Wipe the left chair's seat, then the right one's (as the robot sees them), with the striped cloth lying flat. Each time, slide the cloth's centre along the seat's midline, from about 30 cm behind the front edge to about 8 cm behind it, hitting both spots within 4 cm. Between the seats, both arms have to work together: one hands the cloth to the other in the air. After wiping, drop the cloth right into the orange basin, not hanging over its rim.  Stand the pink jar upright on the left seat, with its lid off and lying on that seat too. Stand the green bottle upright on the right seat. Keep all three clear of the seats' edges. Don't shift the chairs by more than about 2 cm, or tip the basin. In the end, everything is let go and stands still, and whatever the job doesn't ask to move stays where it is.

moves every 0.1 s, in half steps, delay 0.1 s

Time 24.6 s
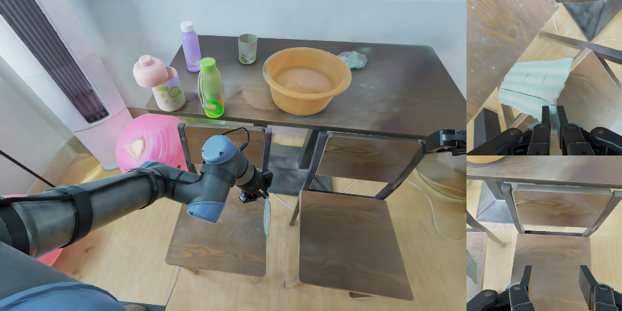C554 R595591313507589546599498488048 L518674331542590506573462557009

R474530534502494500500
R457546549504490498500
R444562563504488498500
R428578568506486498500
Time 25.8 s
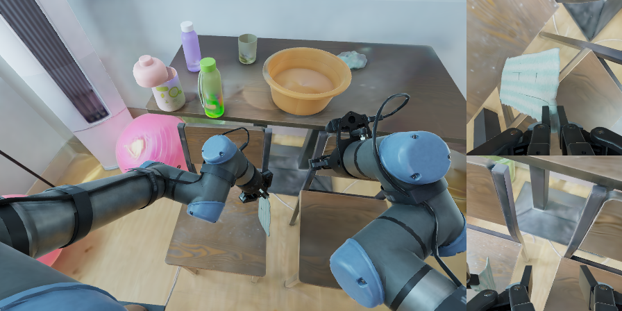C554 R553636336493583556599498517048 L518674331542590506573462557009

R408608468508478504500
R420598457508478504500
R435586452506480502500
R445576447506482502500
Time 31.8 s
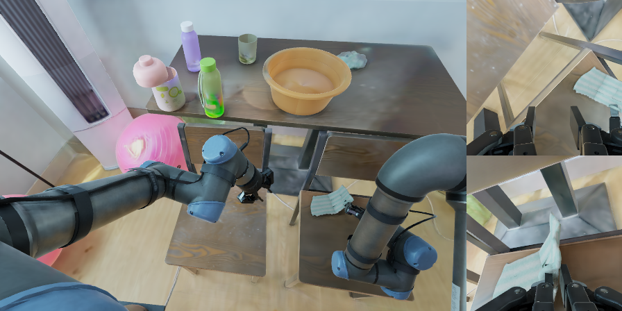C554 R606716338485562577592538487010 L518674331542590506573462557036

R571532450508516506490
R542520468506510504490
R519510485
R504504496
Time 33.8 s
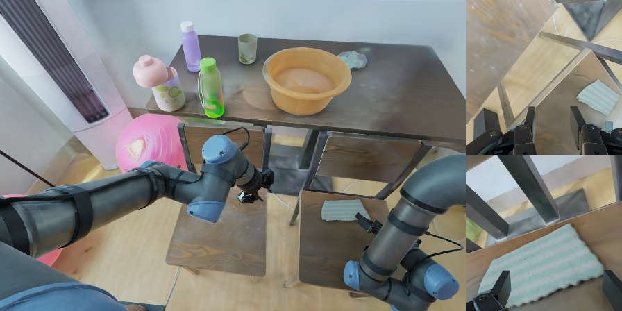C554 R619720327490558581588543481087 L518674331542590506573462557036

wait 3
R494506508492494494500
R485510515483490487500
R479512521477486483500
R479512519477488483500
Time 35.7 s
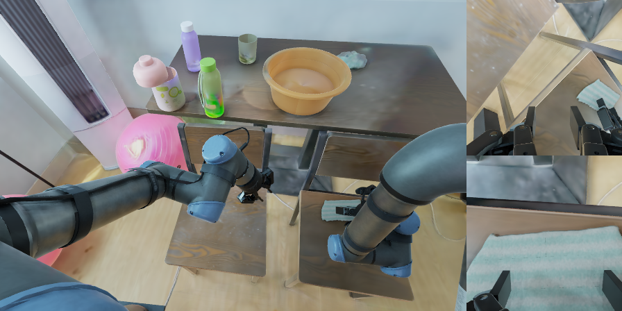C554 R608728338497589545600505495087 L518674331542590506573462557036

R487516513487492489500
R494520506494498496500
R500522500
R500516500
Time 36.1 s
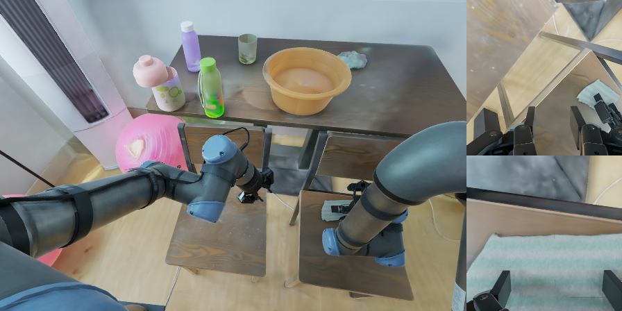C554 R606730340500592539600500499087 L518674331542590506573462557036

R499508488498500500500
R497506476496502500500
R494504464492502500500
R494504464492502502500
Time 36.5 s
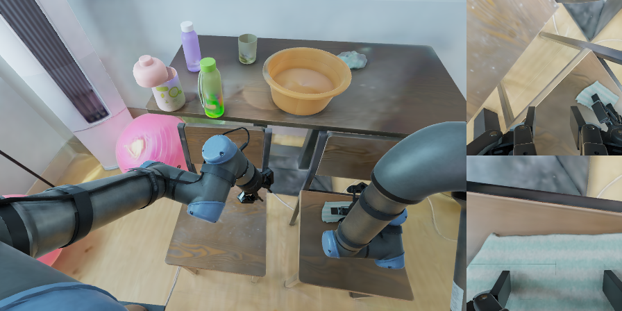C554 R606732337501593538600500498087 L518674331542590506573462557036

R494504464492502502500
R495504476494502502500
R496504474494502500500
R496504470492502500500
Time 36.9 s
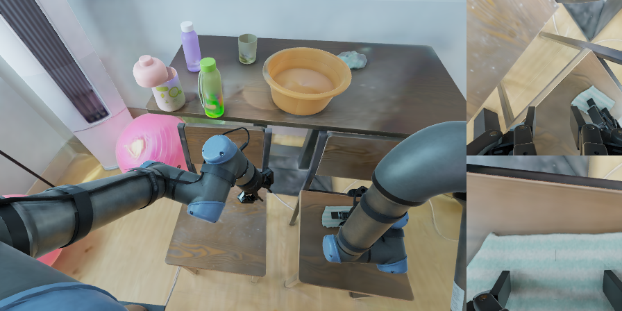C554 R605732332501594534600501497087 L518674331542590506573462557036

R494504462492504500500
R494504464492504502500
R494502464492502502500
R494502464492502502500
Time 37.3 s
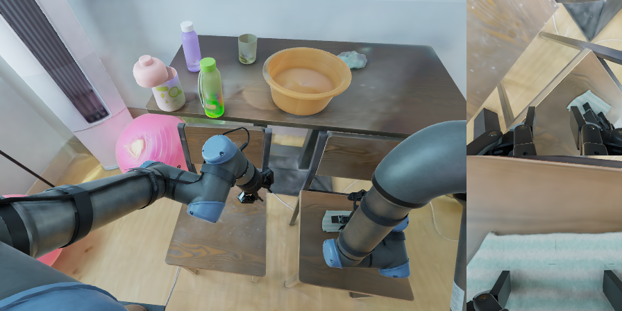C554 R604732327501595530600501495087 L518674331542590506573462557036

R496504470492502500500
R496504472494502500500
R496504468492502502500
R494504462492504502500
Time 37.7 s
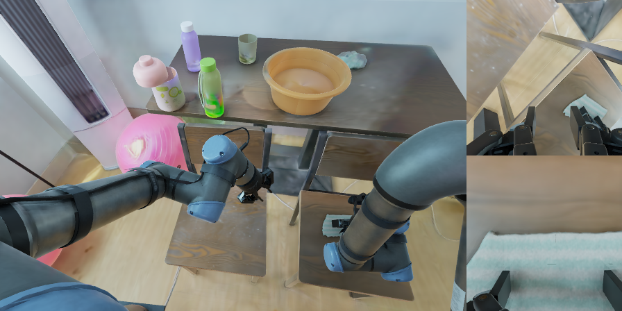C554 R603732322501596527600500493087 L518674331542590506573462557036

R492504463492504502500
R494504464492502500500
R494504462492502502500
R496504470492502502500
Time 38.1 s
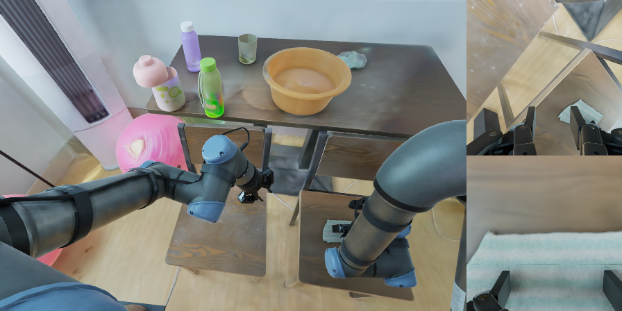C554 R602732316501597523600501491087 L518674331542590506573462557036

R494504468492502502500 L500500500500500500535
R494504468492502500500 L500500500500500500535
R494504462492502500500 L500500500500500500535
R494504462492504502500 L500500500500500500522
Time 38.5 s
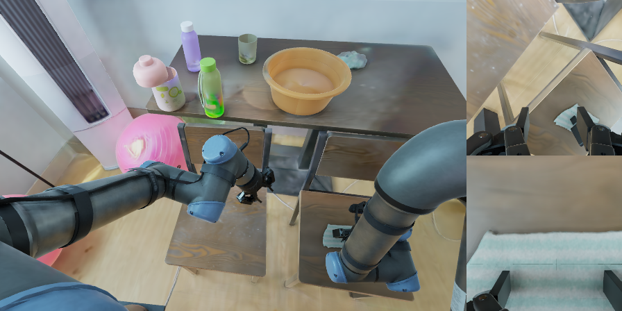C554 R602732311501598519599501490087 L518674331542590506573462557054

R494504460490504501500 L500500500500500500510
R492504459490504501500
R496504470492502500500
R496504470494502502500
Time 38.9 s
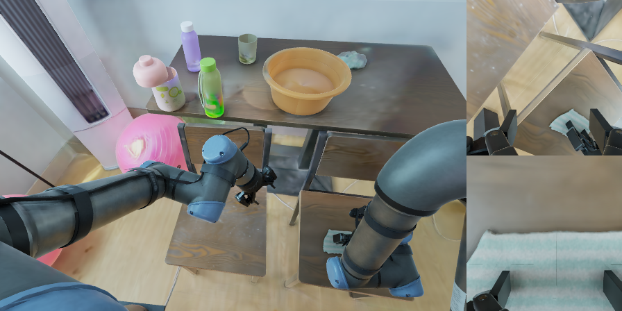C554 R601732305501599514599501488087 L518674331542590506573462557071

R496504468492502502500
R494502460492502502500
R494504460490502501500
R492504461492502500500
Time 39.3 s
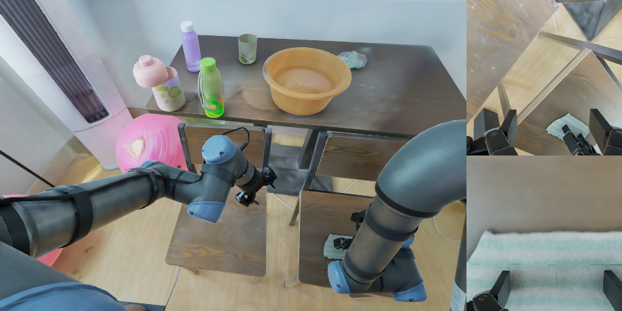C554 R600732299501599511599501486088 L518674331542590506573462557071

R492504463492504502500
R494504468492502500500
R496504470492502502500
R496504470492502500500
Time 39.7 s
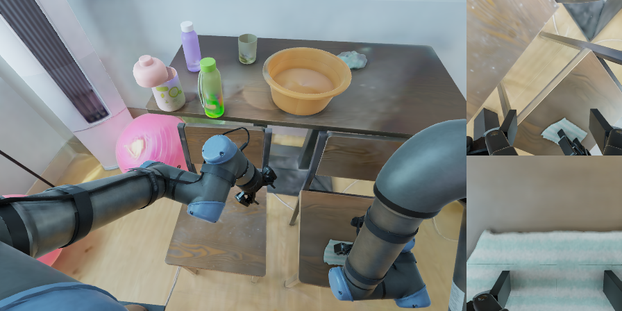C554 R599733294501600507599500485088 L518674331542590506573462557071

R496502468494502502500
R496502472494502502500
R498504474494502502500
R497504476494502500500
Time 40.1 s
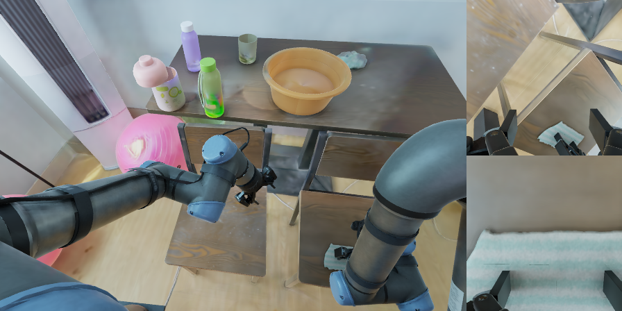C554 R598733290500600504599501483088 L518674331542590506573462557071

R497504478494502500500
R497502480
R497502482
R497502484496500500500
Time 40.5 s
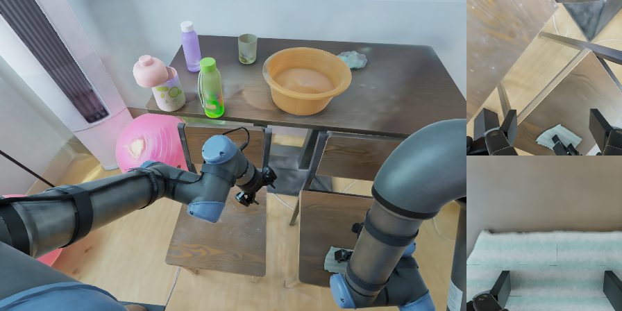C554 R598733287500600502598500482088 L518674331542590506573462557071

R499504490
R500504494
R500498496
R500494496
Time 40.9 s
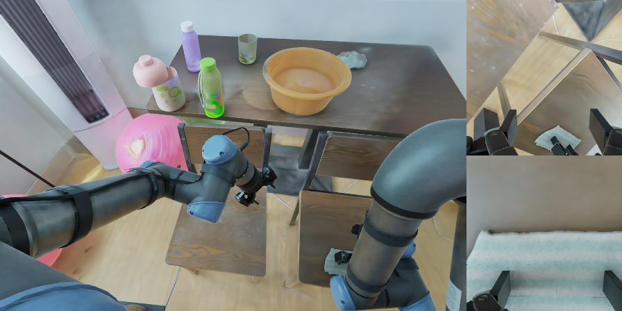C554 R598733286500600501598500482088 L518674331542590506573462557071

R500492496
R500492498
R500494500
R500494500
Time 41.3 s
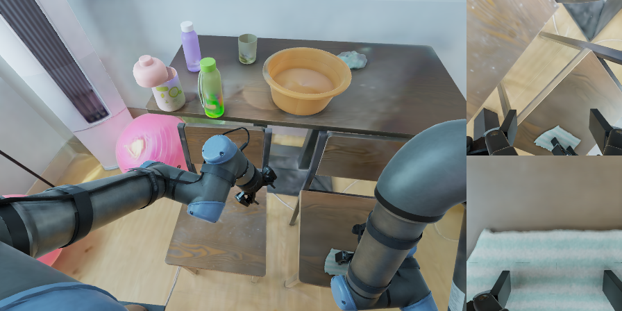C554 R598731286500600500598500482087 L518674331542590506573462557071

R500494500
R500494500
R500494498
R500496498
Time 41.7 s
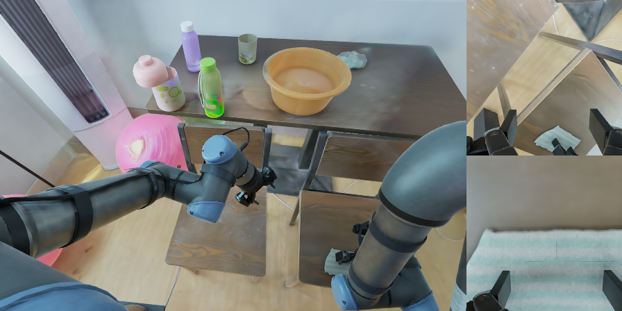C554 R598730286500600500598500482087 L518674331542590506573462557071

R500494498
R500494500
R500494500
R500496500
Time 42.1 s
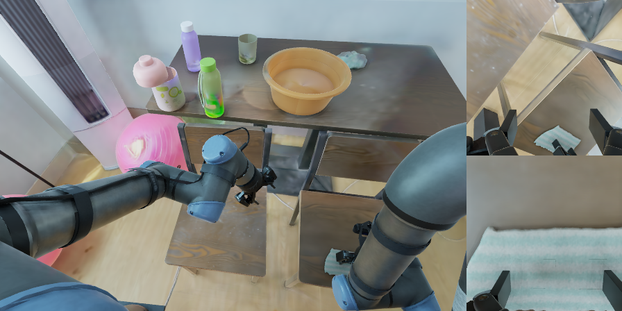C554 R598729286500600500598500482087 L518674331542590506573462557071

R500496500
R500494498
R500496498
hold
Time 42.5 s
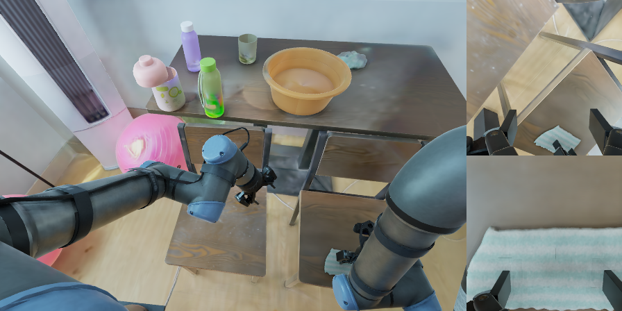C554 R598728286500600500598500482087 L518674331542590506573462557071

hold
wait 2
R512502497502500502500
R545504485510500503500
R584504469518500501500
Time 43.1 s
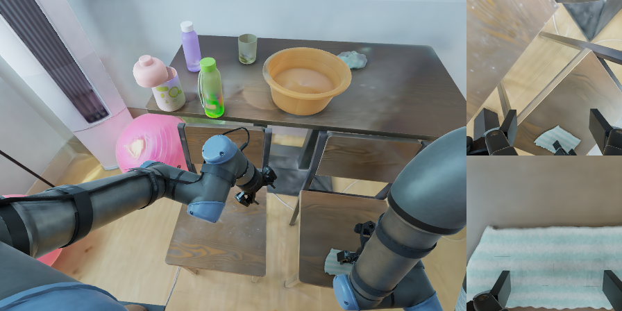C554 R599728285500600501598500482087 L518674331542590506573462557071

R607502448522500497500
R602498442520500493500
R571498452514500493500
R534498476506500496500
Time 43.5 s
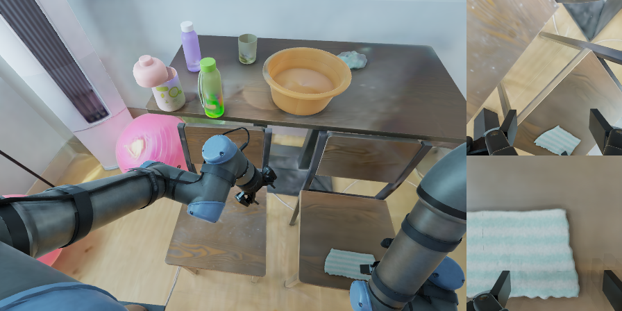C554 R616729277502599514598501482087 L518674331542590506573462557071

R508500494
hold
hold
hold
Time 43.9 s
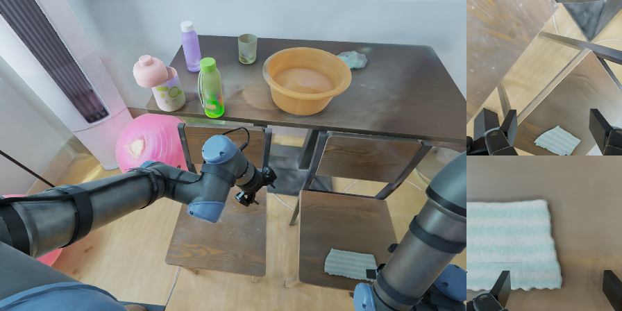C554 R619728275503599515598500482087 L518674331542590506573462557071

R500500502500500500460
R500500502500500500460
R500500500500500500460
R500500500500500500460
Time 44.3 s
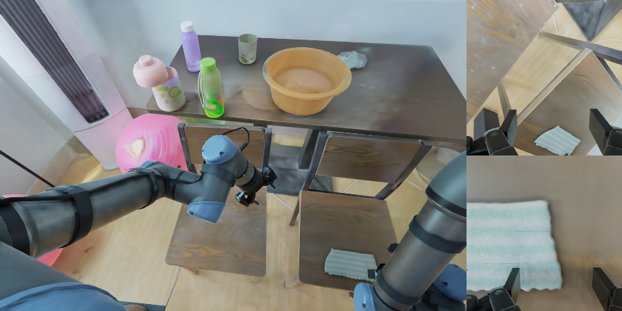C554 R619729275503599515598500482063 L518674331542590506573462557071

R500500500500500500460
R500500500500500500460
R500500500500500500465
R500500500500500500481
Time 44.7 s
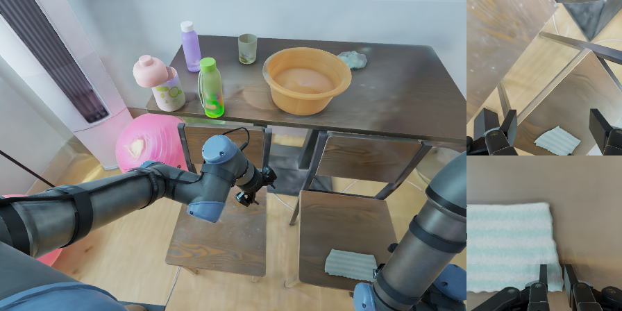C554 R619728275503599515598500482014 L518674331542590506573462557071

R500500500500500500491
R500500500500500500491
R500500500500500500491
hold
